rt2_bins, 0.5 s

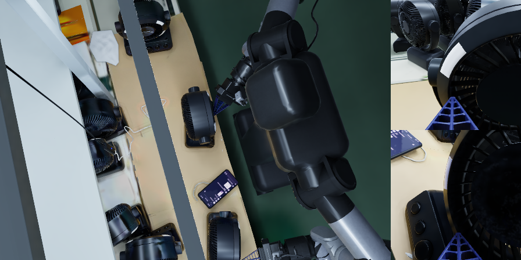R 184 -139 116, 73 59 -33, 66 -50 56, 0. L 244 406 180, 99 -7 -8, -7 -100 -6, 0. Camera 346 165 1586, -5 -18 -98, -96 27 0

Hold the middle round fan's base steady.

0 122 133 108 51 115 184 255 90 62 113 116 136 95 255
